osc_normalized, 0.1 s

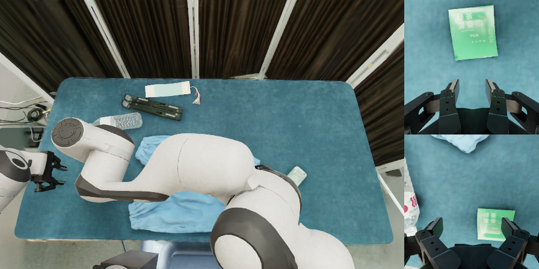R 412 371 103, 6 20 -98, -96 -26 -11, 85. L 335 520 67, 4 -16 -99, -99 -17 -1, 40. Camera 250 -14 868, 36 5 -93, 13 -99 0

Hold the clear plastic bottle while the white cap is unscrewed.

[0.073, 0.018, 0.007, -0.005, -0.059, -0.008, -0.99, 0.001, 0.003, 0.044, 0.009, -0.002, -0.055, 0.07]
